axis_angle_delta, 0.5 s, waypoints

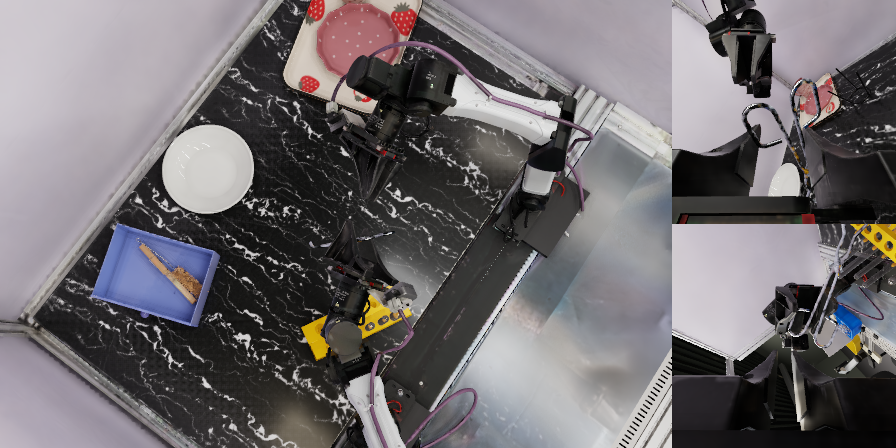R 275 -26 381, -9 93 -36, -49 -36 -79, 17. L 251 31 320, 24 -96 16, -56 -27 -78, 51. Camera 162 221 1494, 11 -15 -98, -82 -58 0

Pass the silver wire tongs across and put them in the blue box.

right position: 2.5 1.0 -7.1; rotation: -1.00 0.04 0.02 14.7; gripper: 5.2
left gripper: 4.7
